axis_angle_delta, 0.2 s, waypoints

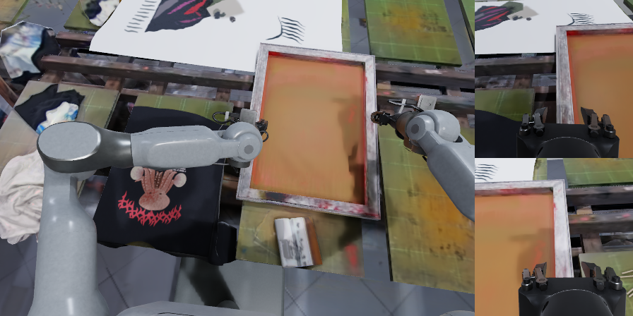R 698 -474 129, 65 -4 -76, -6 -100 0, 62. L 646 -35 129, 73 -5 -68, -8 -100 -1, 61. Camera 136 -36 896, 42 4 -91, 10 -100 0

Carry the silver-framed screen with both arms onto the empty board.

right position: -0.3 -0.1 0.6; rotation: 0.17 -0.95 0.26 0.3; gripper: 6.2
left position: -0.4 -0.3 0.4; rotation: -0.66 0.03 -0.75 0.3; gripper: 6.2
